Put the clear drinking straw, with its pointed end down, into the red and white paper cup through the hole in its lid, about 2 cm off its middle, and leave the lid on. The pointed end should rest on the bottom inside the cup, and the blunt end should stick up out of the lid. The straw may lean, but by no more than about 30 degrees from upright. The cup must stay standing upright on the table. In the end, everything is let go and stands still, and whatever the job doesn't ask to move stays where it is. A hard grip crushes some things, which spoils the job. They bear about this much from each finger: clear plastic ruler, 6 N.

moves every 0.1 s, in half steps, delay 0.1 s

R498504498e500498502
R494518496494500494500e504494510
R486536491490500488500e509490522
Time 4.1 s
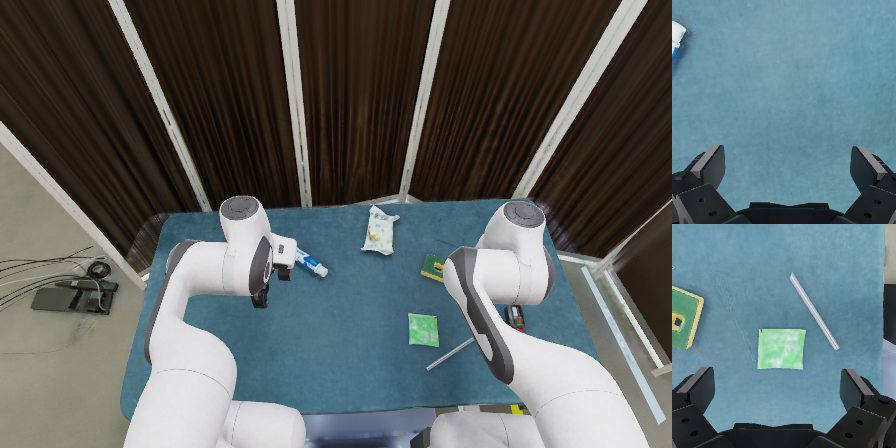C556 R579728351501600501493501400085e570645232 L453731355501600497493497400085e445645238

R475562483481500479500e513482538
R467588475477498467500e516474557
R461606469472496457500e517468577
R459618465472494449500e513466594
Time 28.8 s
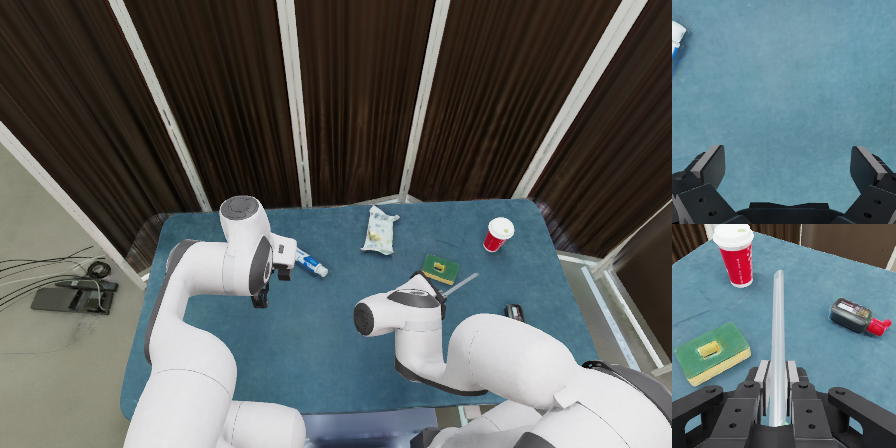C556 R567755360567561542552501415012e575637261 L453731355501600497493497400085e445645238

R512492498
R512492498
R512492498
R508492498
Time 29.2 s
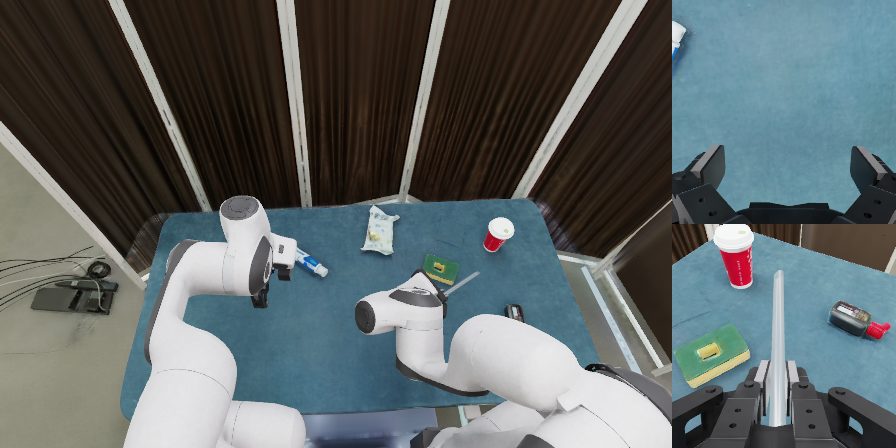C556 R567754361567561541552499415012e575637260 L453731355501600497493497400085e445645238

R504494498
R502496496
R500500496
R498502496
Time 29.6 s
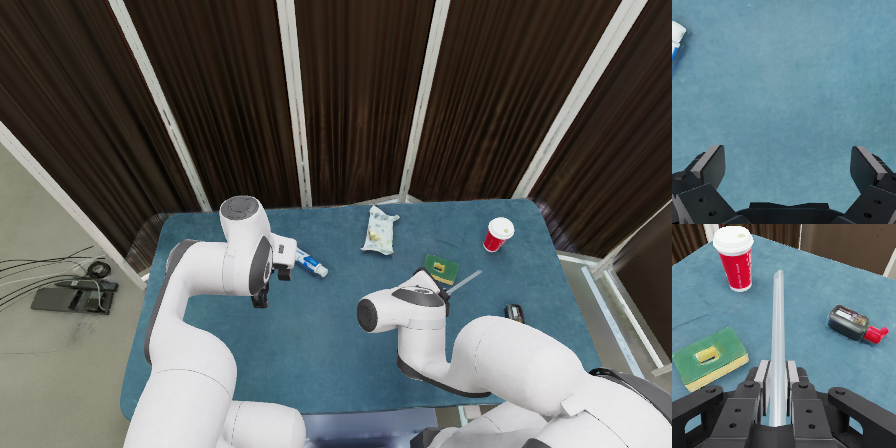C556 R569753361567561541553499415012e576638258 L453731355501600497493497400085e445645238

R498504498
R496504500
R496504500
hold
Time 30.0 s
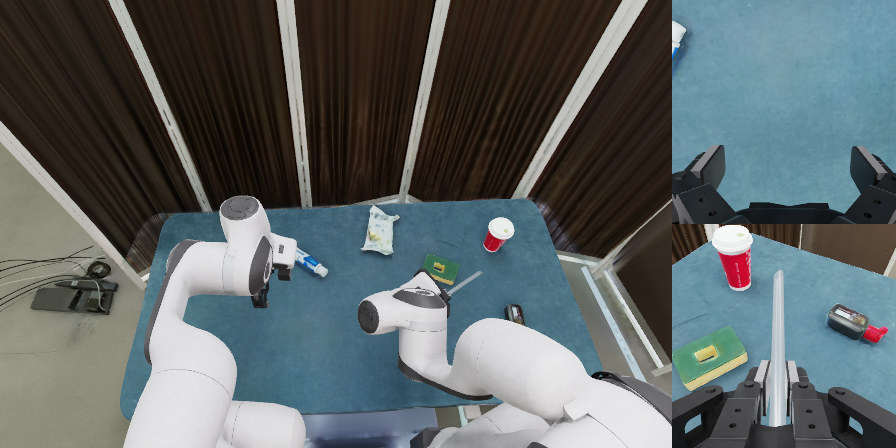C556 R569753360567562541553499415012e576638258 L453731355501600497493497400085e445645238

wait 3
R500502502e498500502
R504504500498506504500e498500504
R508508498496512508500e496500506
R514512497493520514500e494498510
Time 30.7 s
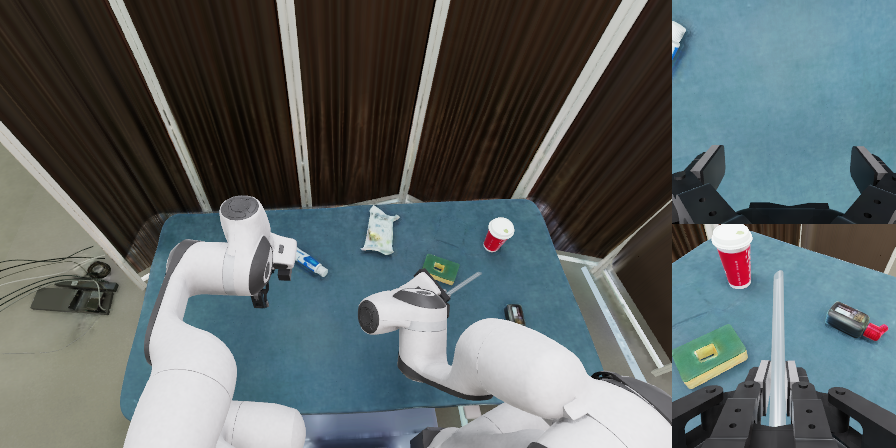C556 R569754360567563540552499415012e576638258 L453731355501600497493497400085e445645238

R518512501489528518500e493498516
R520512505487534524500e491498522
R520512511485540531500e491496530
R521516515485544535500e489496538
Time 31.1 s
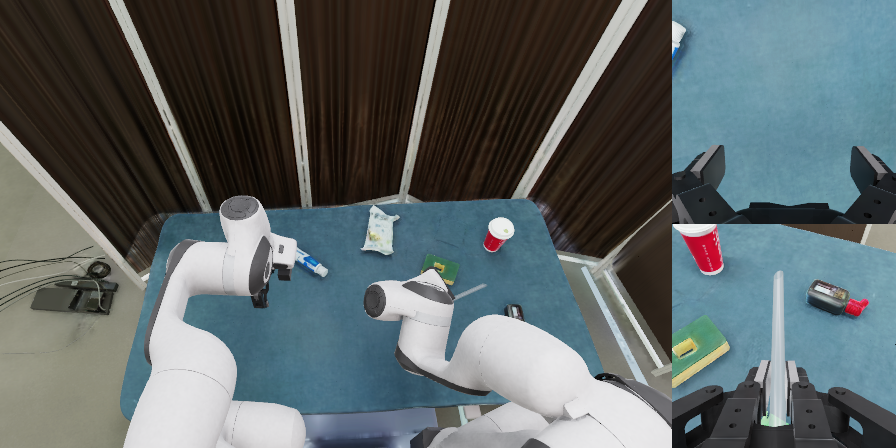C556 R571756357565571527539500408012e575638257 L453731355501600497493497400085e445645238

R521518521483548541500e490496546
R521520527486552545500e488496554
R519518537488554548500e488494562
R522514549490558550500e490496568
